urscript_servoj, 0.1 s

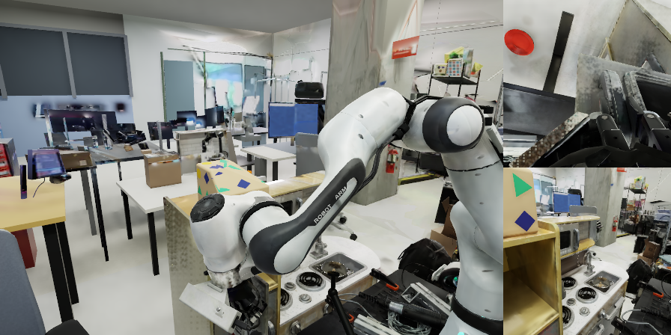R joints 54 27 13 -103 -21 112 147, 285 508 330, 11 -32 -94, 93 35 -1, 22. Camera -202 808 853, 81 -52 -26, -54 -84 0
servoj([0.9431, 0.4696, 0.2333, -1.7965, -0.3739, 1.9586, 2.5688])
rq_move(192)

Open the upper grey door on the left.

servoj([0.9416, 0.4697, 0.2322, -1.8021, -0.3775, 1.9681, 2.5650])
rq_move(254)
